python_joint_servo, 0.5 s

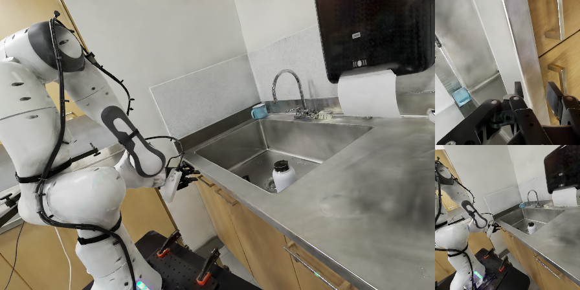R joints 29 4 2 -158 -132 135 98, 443 157 270, 84 -11 -53, -42 47 -77, 32. Camera -63 -576 659, 66 69 -31, 60 -73 -33
arm.servo_j([0.501, 0.064, 0.041, -2.759, -2.311, 2.363, 1.709])
arm.gripper.move(0.032)

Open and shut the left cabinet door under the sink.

arm.servo_j([0.563, 0.397, 0.069, -2.642, -2.524, 2.090, 1.732])
